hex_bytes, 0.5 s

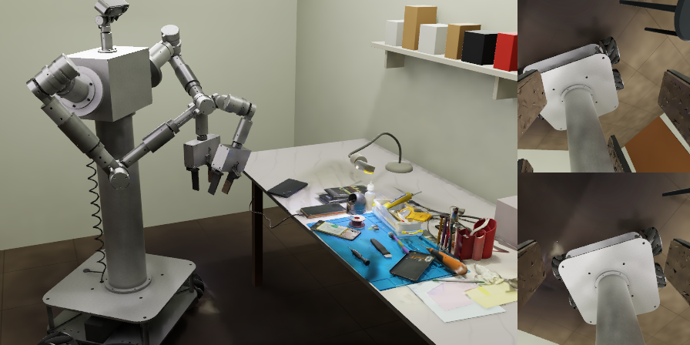R -196 737 1913, 0 100 -1, -56 0 -83, 78. L -137 736 1845, -37 92 -12, -47 -30 -83, 78. Base. Camera 839, 0 34 94, 100 0 0

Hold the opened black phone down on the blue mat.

8008008008008008000008008008008008008000269347E1800
